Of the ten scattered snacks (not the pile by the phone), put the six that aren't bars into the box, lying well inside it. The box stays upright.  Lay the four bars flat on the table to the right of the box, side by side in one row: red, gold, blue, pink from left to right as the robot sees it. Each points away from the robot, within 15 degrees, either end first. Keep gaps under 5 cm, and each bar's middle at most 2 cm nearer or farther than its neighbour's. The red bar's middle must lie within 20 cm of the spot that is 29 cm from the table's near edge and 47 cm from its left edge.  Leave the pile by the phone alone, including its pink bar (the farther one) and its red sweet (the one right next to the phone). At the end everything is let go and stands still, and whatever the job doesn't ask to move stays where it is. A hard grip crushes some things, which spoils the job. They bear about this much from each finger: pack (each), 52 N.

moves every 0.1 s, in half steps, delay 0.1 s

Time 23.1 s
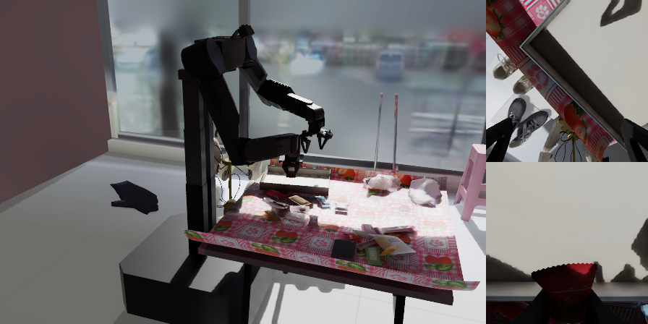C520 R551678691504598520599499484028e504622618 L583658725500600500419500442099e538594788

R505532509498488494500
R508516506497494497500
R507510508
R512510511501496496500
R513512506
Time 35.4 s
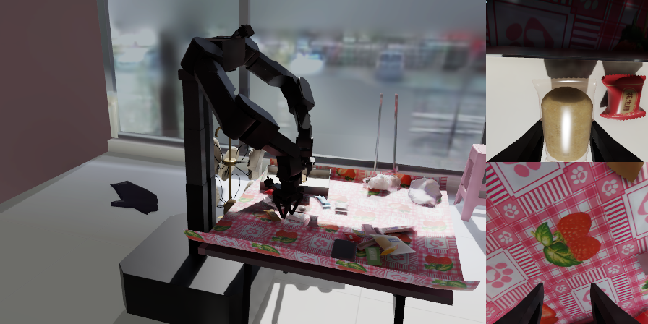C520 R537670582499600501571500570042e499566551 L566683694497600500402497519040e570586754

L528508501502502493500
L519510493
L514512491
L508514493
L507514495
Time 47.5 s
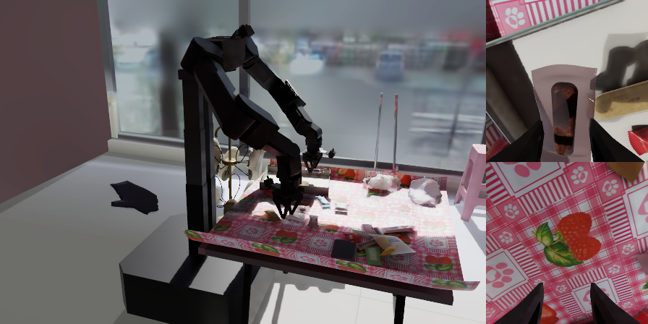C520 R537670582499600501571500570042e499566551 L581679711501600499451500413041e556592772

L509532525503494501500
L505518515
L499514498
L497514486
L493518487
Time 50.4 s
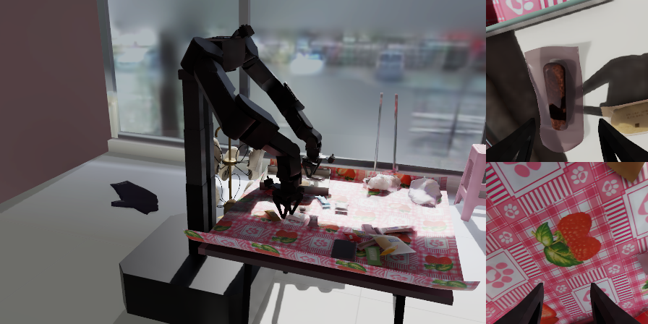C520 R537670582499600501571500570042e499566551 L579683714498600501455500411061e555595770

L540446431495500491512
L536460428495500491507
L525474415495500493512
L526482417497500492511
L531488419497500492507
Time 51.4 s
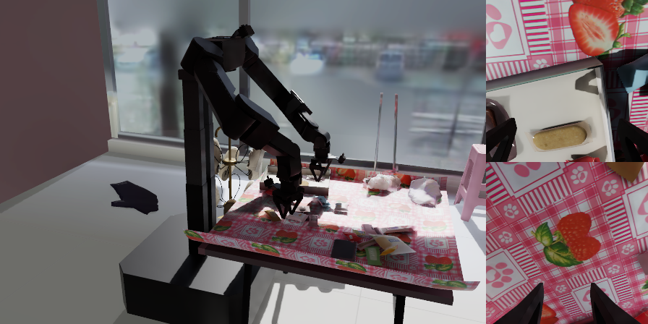C520 R537670582499600501571500570042e499566551 L586676681503600497458499409093e561601747

L540490431501496491500
L534492429500498494500
L535494431502496493500
L536494432502496493500
L535492431502496493500
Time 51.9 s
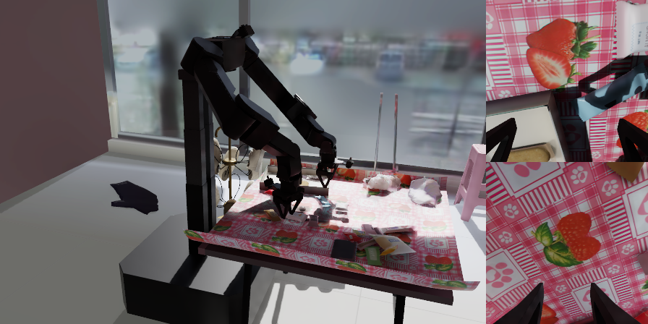C520 R537670582499600501571500570042e499566551 L590676663505600496460499408093e563602730

L538492432502496493500
L536492434502496493500
L535496435502496493500
L533500442502494493500
L530500458502494495500e494492441
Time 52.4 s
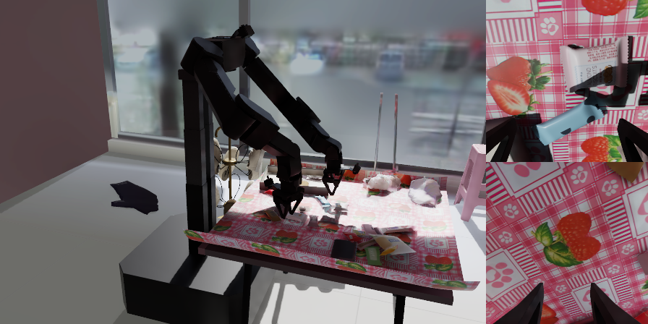C520 R537670582499600501571500570042e499566551 L593677646509600496462500407093e563602714

L530504471501494496500
L529510479501494496500
L521514486503494497500
L520506485502496495500
L519498487
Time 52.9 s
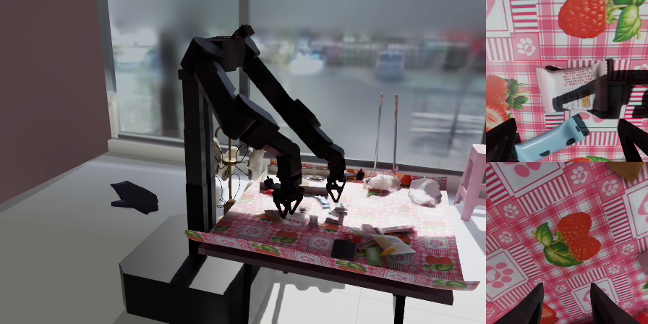C520 R537670582499600501571500570042e499566551 L595681640511599496464500407093e561602704

L521498493
L524500496501496496500
L522500497501494496500
L517500494
L517500494
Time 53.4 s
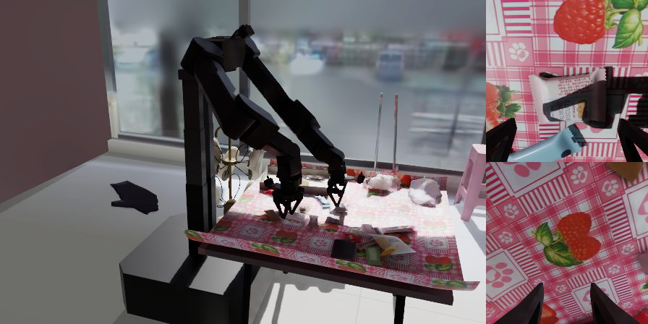C520 R537670582499600501571500570042e499566551 L596684639512599496466500406093e560602700

L516498497
L516492499
L516488499
L516488497
L516488497
L516488497
L516488497
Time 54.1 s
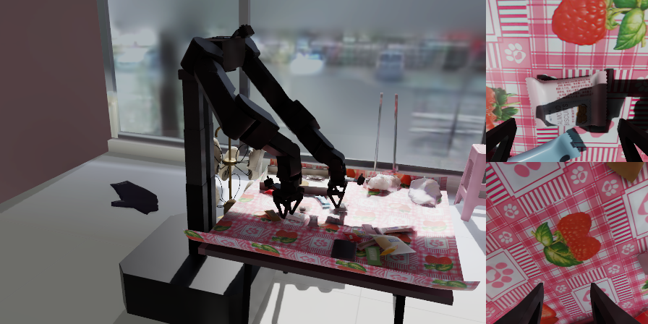C520 R537670582499600501571500570042e499566551 L597684639512599496466501406093e559601699

L509490497
L504496499
hold
hold
L501512497499494498500
L502522495499488498500
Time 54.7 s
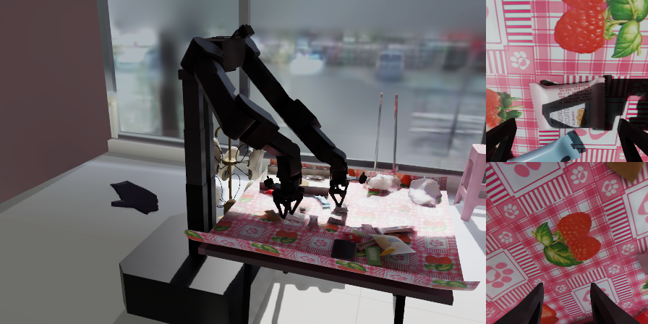C520 R537670582499600501571500570042e499566551 L599684638515599496469501405093e559601697

L496520499501492502500
L497518503
L503518509
L501518510
L499514503
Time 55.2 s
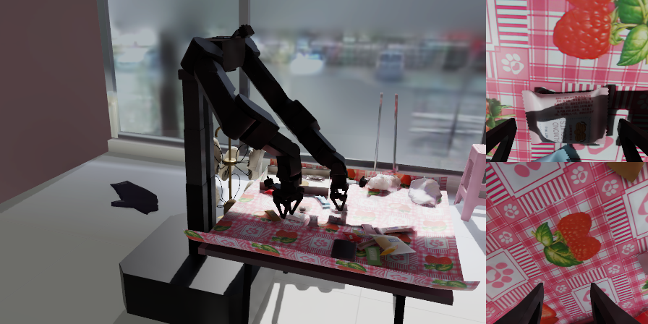C520 R537670582499600501571500570042e499566551 L598689638514599496471500404093e558600693

L498514501
L501510502
L504506505
L506504504500498500495
L503504503500498500495
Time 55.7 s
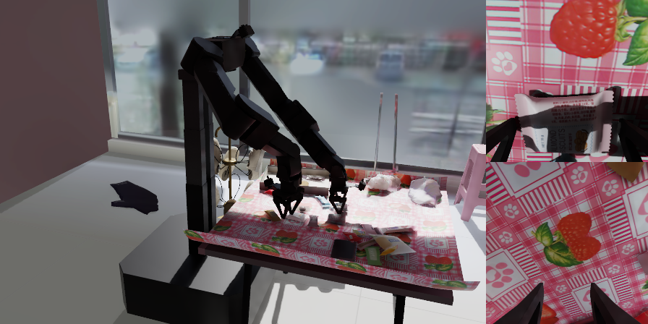C520 R537670582499600501571500570042e499566551 L598691638514599496471500404091e557600691

L500502500500500500492
L500500500500500500492
L501500502501500502492
L501500502501500502492
L503500503502500499492
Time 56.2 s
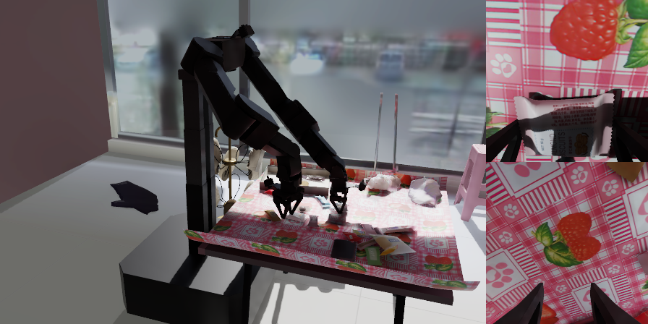C520 R537670582499600501571500570042e499566551 L598691637514599496471500404076e557600691

L501500504502500499492
L501500502500500500492
L501500502500500500492
L501500502500500500495
L501500502500500500495
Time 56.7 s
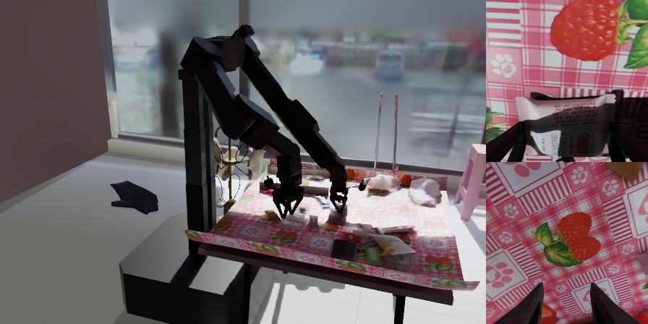C520 R537670582499600501571500570042e499566551 L598691637514599496471500404069e557600691

L501500502500500500506
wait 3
L500480500
L500462500
L500444500
L496438506500504500500
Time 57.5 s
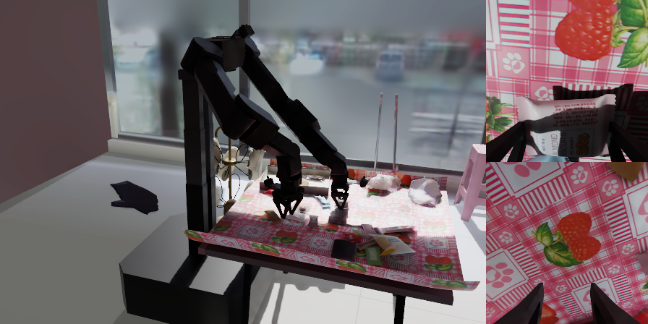C520 R537670582499600501571500570042e499566551 L599684638513599497474501403069e559600696

L483448525498504501500
L478458540498504501500
L475474549
L468496560499504504500
L460504563500504506500
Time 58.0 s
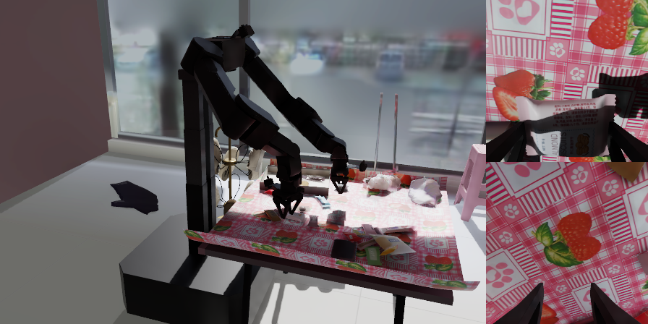C520 R537670582499600501571500570042e499566551 L598673648511599497475500403069e563601713

L463508564
L465510569501502504500
L463508570502502506500
L462508568500502506500
L466508571
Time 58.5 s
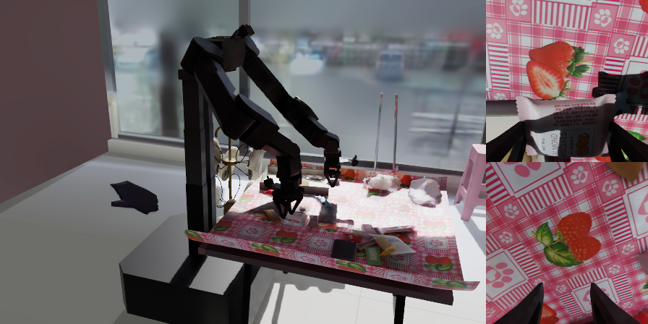C520 R537670582499600501571500570042e499566551 L593673665508600498476500403069e562604730

L462510573502500506500
L463508570503500508500
L466514567500500506500
L467520569500500506500
L467524558501498508500
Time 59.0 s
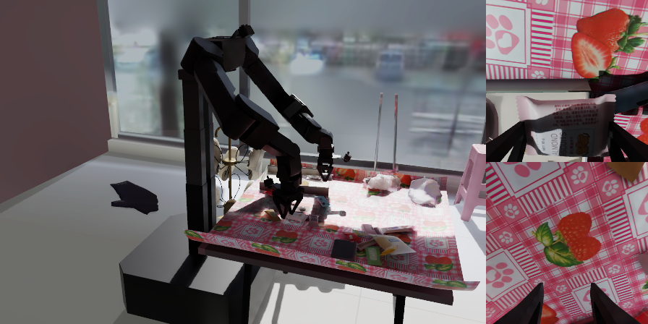C520 R537670582499600501571500570042e499566551 L588675682504600500477501403069e560604744

L475532543500498506500
L481536526
L479540526500498506500
L483534529505496507500
L489530523504496505500
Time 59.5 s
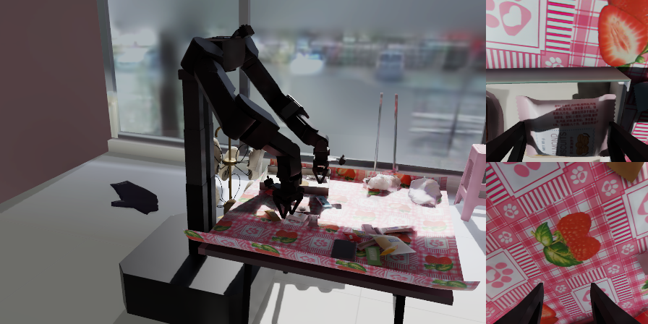C520 R537670582499600501571500570042e499566551 L586682687502600499478499403069e556606750

L493530515
L488532513e480518496
L483532512e480518496
L480530503
L482526498
